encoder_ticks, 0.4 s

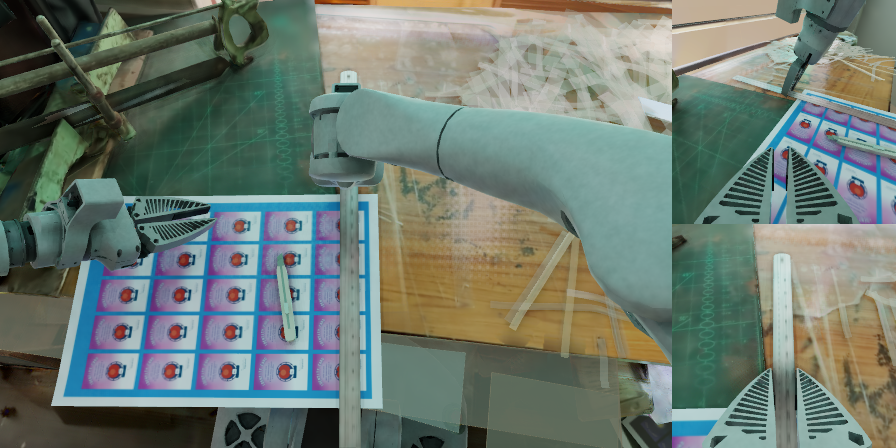R joints 24 -8 -127 -71 156 -17 -43, 623 13 20, 37 4 -93, 10 -100 0, 28. L joints 84 66 2 -104 -39 18 -42, 500 223 67, 46 -66 -59, -82 -57 0, 17. Camera 206 -48 802, 38 8 -92, 12 -99 -4
2321,1956,605,1241,3828,1854,1560,28,3004,2801,2071,859,1605,2248,1565,17

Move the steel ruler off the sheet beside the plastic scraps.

2315,1948,618,1239,3817,1851,1554,0,3004,2801,2071,859,1605,2248,1565,17
